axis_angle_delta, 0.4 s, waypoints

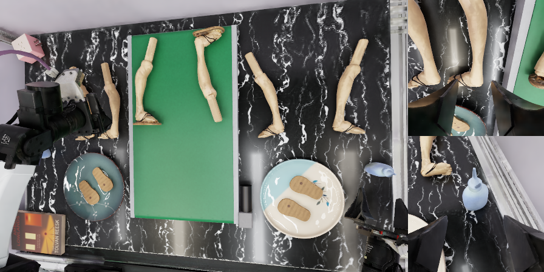R 301 -477 75, 94 -25 -25, -26 -96 -1, 76. L 493 222 92, 35 2 -94, 4 -100 0, 46. Camera 453 -198 705, -1 20 -98, -1 -98 -20

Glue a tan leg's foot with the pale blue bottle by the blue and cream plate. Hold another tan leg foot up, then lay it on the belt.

right position: 1.7 -0.6 -2.1; rotation: 0.20 0.89 -0.40 0.6
left position: 1.0 -0.2 -3.3; rotation: 0.17 -0.79 -0.59 0.2; gripper: 4.6
